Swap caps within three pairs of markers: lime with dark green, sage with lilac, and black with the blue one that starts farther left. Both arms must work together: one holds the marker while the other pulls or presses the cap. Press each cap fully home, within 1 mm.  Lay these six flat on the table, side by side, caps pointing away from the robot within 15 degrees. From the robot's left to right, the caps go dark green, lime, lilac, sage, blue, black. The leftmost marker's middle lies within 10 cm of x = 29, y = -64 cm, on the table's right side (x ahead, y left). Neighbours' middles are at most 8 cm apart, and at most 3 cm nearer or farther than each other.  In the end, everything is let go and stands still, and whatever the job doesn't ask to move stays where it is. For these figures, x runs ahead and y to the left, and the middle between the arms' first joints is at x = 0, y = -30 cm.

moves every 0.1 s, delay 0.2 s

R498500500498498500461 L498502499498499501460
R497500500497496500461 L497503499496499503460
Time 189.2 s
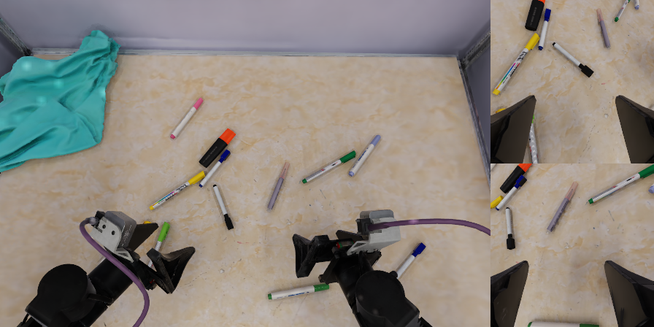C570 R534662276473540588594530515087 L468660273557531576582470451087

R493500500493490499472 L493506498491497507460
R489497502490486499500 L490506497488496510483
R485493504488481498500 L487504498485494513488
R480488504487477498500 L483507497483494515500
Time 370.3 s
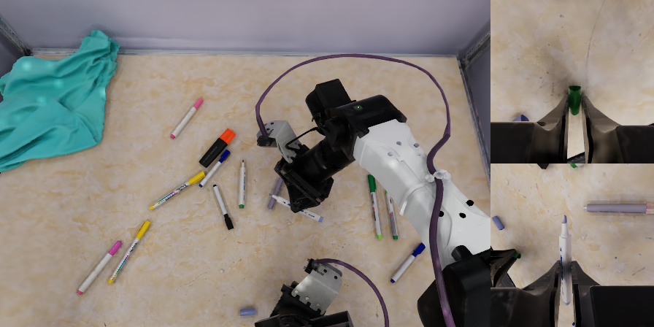C570 R522667287447582481540545580012 L522686239523590537586499448011

R481504472504501502490 L492503498499501503490
R486505481504502501490 L492501498499501504490
R492505493503502501490 L492492498499501504490
R496504496503502500490 L492483498499501504490
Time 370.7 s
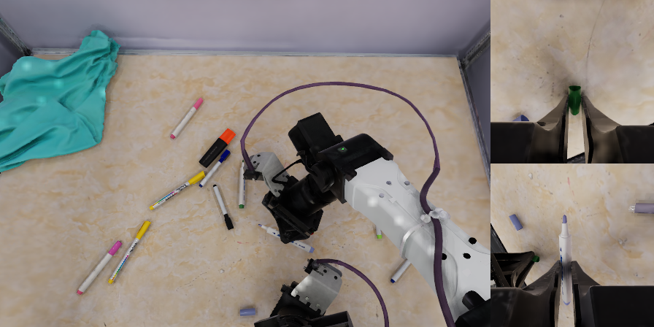C570 R517669274447582479538545581012 L522686239523590537585499448011

R499502498 L492468499499501504490
R500502497 L493453500499502503490
R500501496 L499454501
R500501496 L503448507503506498490
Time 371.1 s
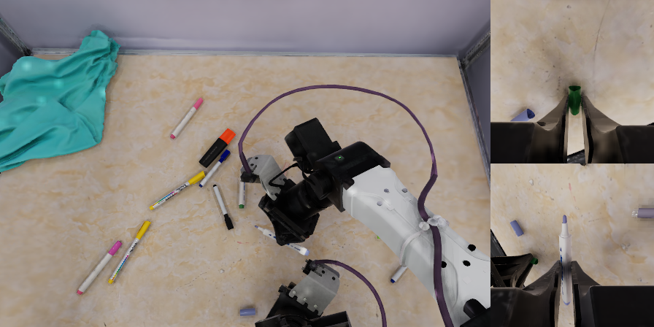C570 R515670273446582482540544580012 L519686238518592535585503447011

R500500496 L502447512505510499490
R499500498 L499450519507516502490
L497453526509519503490
L493459529511522504490
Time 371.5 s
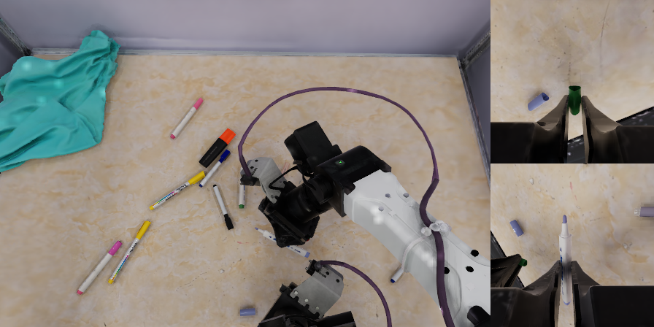C570 R516670272446583482540543581012 L517680238515593534582508443011

L492463531513524505490
L493464531514525504490
L493467531515525503490
L492471531516525502490
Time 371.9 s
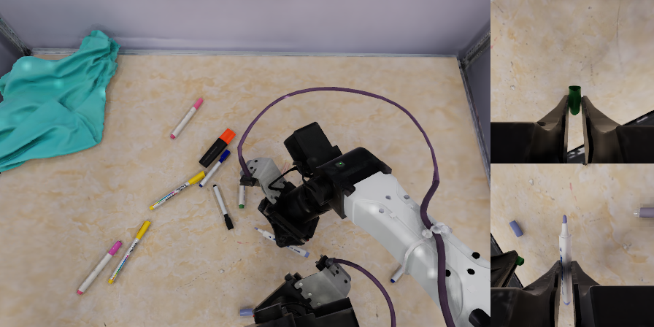C570 R515670272446583483540542581012 L514675245514592537566520427011

L493473532517525501490
L496473533518525500490
L499472534518525499490
L501472534519525497490
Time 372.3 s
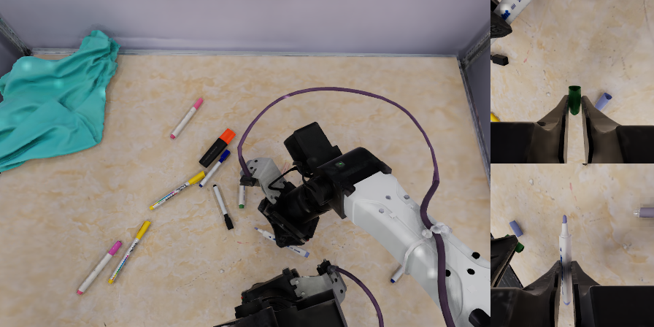C570 R515670272446583483540542581012 L508674250514590541546531417011

L502472534519526496490
L503472534520526494490
L505470535520526493490
L507470535520526491490
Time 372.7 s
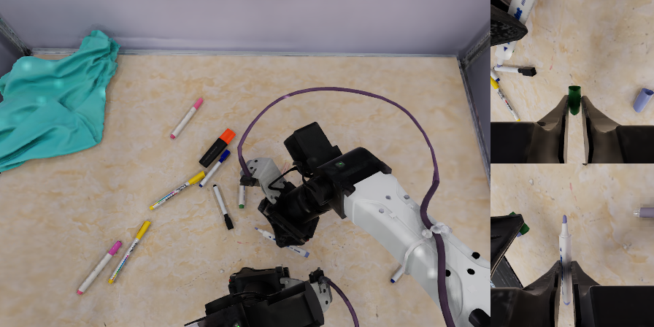C570 R515670272446583483540542581012 L502675258521585548519544412011

L509469534520526491490
L511471532519527489490
L513471531519528488490
L514471530519529487490
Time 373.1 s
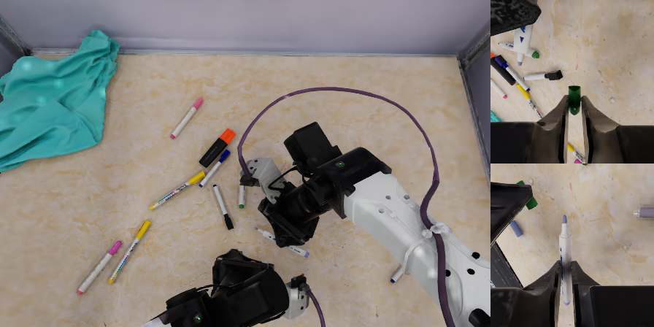C570 R515670272446583483540542581012 L496675266530579553498556417011

L515470530519529486490
L520467524516523485490
L522467521516522485490
L523466518515521484490
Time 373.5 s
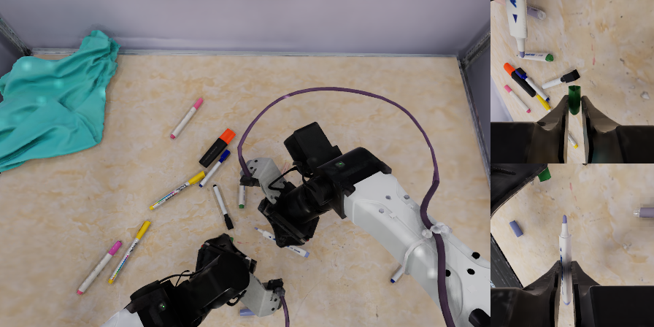C570 R515670272446583483540542581012 L491677273543573553481565426011

L519469517514519485490
L518468515512516486490
L524467513512515486490
L527468511512516486490
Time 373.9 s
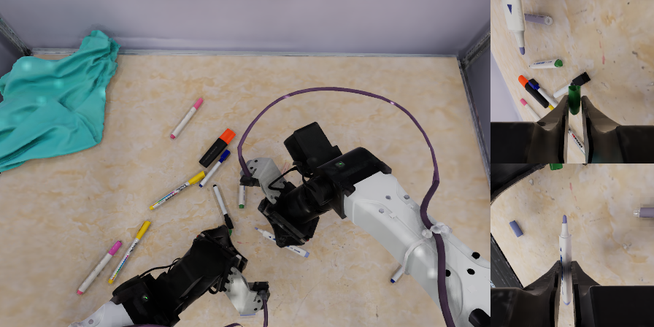C570 R515670272446583483540542581012 L491678277553568551473571435011

L527471508510513487490
L526474505508509489490
L524477503506507490490
L520479502504505491490
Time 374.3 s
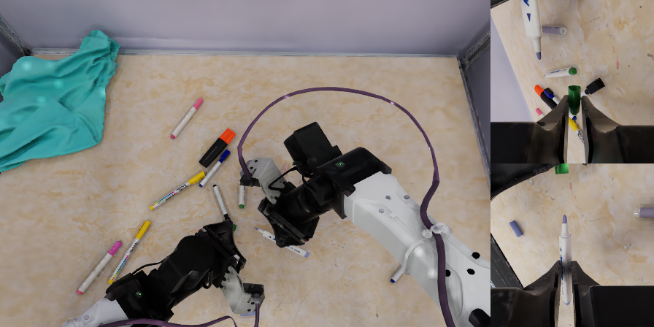C570 R515670272446583483540542581012 L493675279562561549470576443011

L518479503503504491490
L517480502503504492490
L517480502503504492490
L517480502503504492490
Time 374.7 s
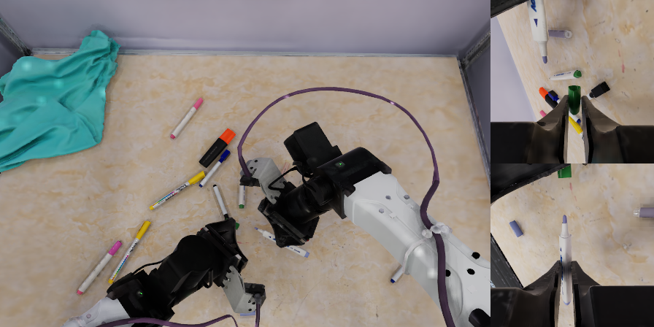C570 R515670272446583483540542581012 L494675280563560550470578444011

L516481502503504492490
L513483502502503494490
L510486503502502495490
L507489503502500497490
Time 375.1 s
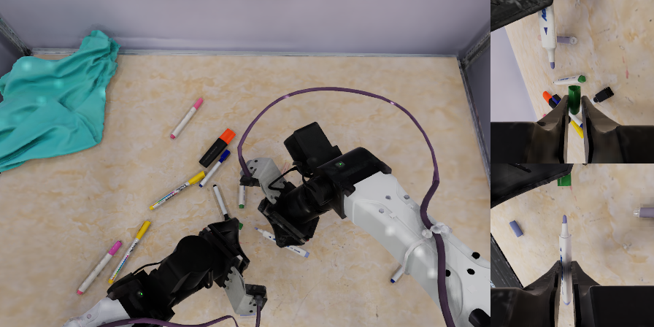C570 R515670272446583483540542581012 L496673279566557548471579446011

L503492502
L500496501
L498498502
L498499502
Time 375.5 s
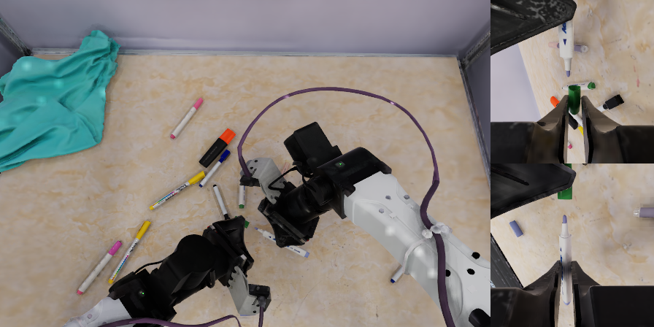C570 R515670272446583483540542581012 L499671280569554548473581448011

L498499502
L497499501
L497499501
L497499501
L498500501
L498501500
L498502500
L499502500
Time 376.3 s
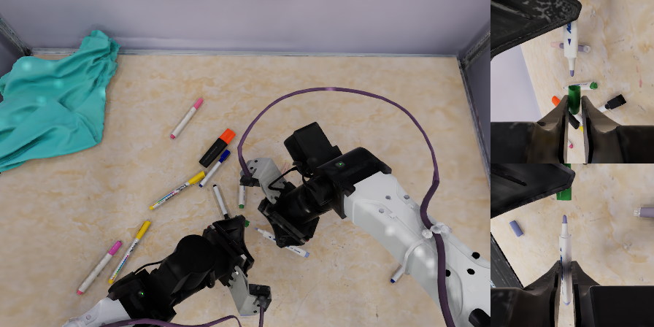C570 R515670272447583483540542581012 L499670280569553548474581448011

L499502500
L500502499
L502501499
L505501499
L508500498500500499490
L509500498
L507502498
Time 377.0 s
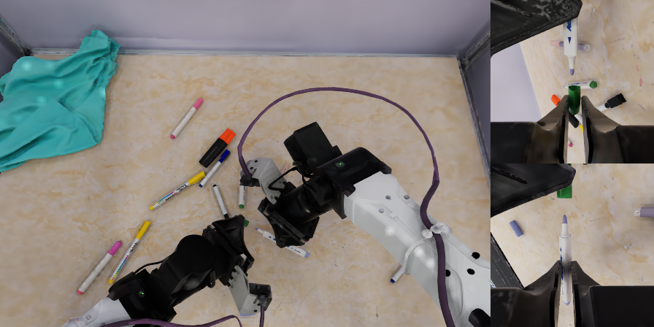C570 R515670272447583483540542581012 L499670280569554549474581448011

L507502500
L506502500
L505503500
L504506499
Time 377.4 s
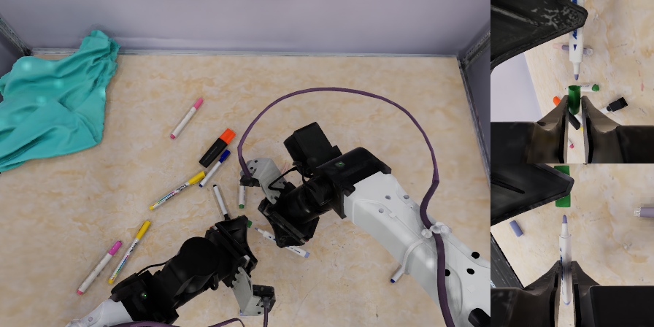C570 R515670272447583483540542581012 L501669280569553549475582448011

L503506499
L503506499
L503506500
L503506500
L502504500
hold
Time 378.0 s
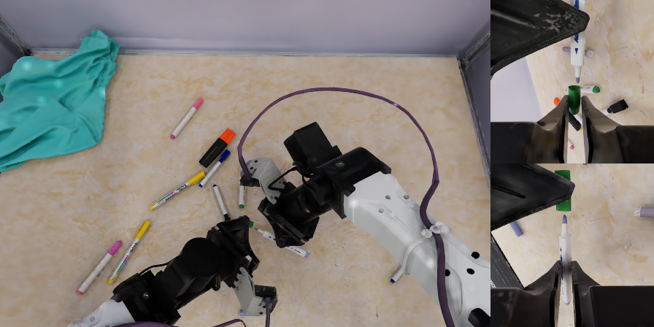C570 R515670272447583483540542581012 L501669279569553549475582448011

L502497501
L501498501
hold
hold
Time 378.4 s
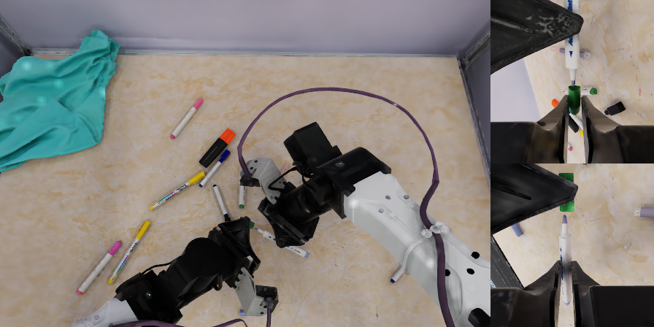C570 R515670272447583483540542581012 L502670279569553549474581447011

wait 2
L500501499
L501500498
L503500495
L505500494499501500490
L504501495
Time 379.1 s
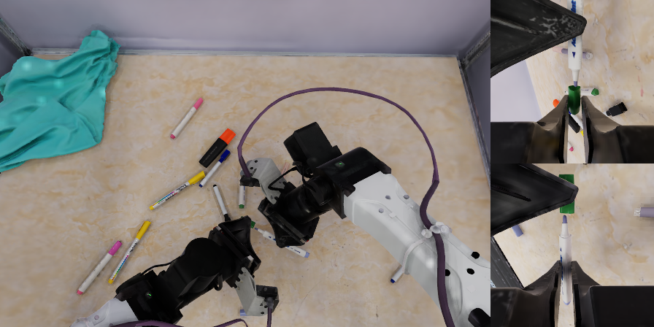C570 R515670272447583483540542581012 L502669279570553549475582448011

L502500497
L501501497499501500490
L501501497
L501501498
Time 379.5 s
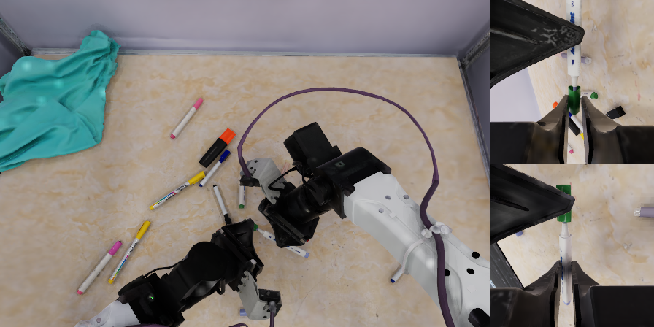C570 R515670272447583483540542581012 L504669278570553548475581448011

L500501498
L500501498
L500501498
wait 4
L502501499500499501490
L504501498500498502490
L508501497500499501490
R500500501500500501490 L511502497
L510501498
R499500501501500502490 L509501498500501499490
R499499501501501503490 L510500497500503498490
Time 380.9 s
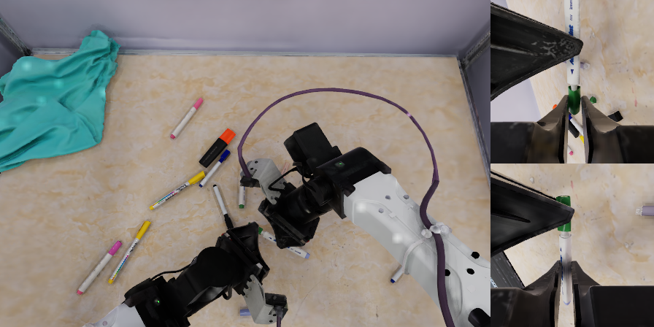C570 R516670272447583483540543581012 L506670276569553548474581448011

R498499502502501504490 L513499496499504498490
R498497503502501504490 L512497497500504497490
R497494503502501504490 L514495498500504496490
R496493503503501505490 L515493497500505495490
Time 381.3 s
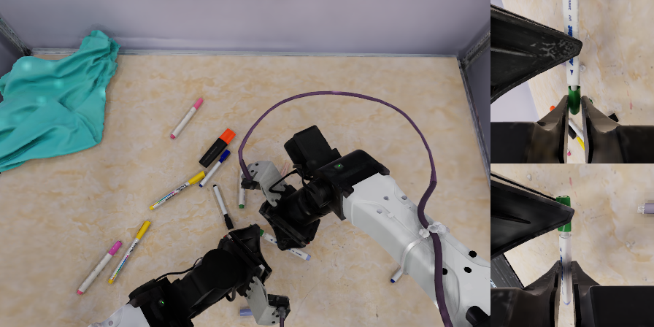C570 R516671271448583482541543581012 L506671276569555548473580447011

R496493503503500504490 L515493497500505495490
R496493503503500504490 L514493496500505495490
R496493503502500503490 L514493496500505495490
R495494502502500503490 L513494496500505496490
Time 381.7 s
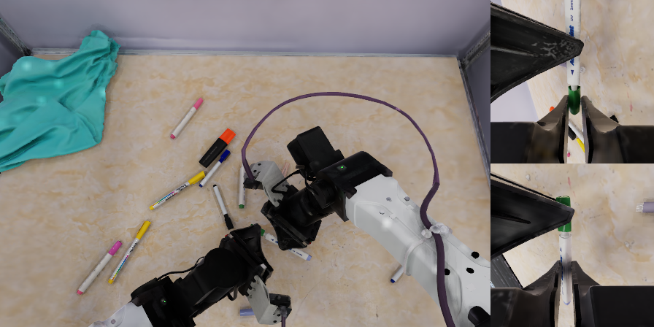C570 R517672271446583483541543580012 L507671276569555548473580447011

R495495502502500503490 L513495495500505496490
R495495502501500503490 L513495495500505496490
R495496502 L512496495500505497490
R495497501 L511497495499505497490
